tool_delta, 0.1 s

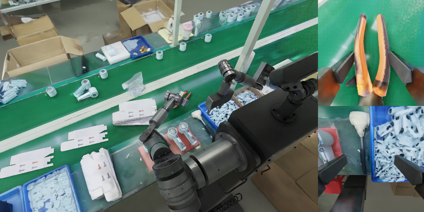R 338 979 699, -3 100 4, 88 0 48, 80. L 171 1128 900, 40 75 53, 80 0 -59, 56. Camera 1137, 0 80 60, 100 0 0

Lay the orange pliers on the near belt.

R500500500500500500501 L497501501500500500466
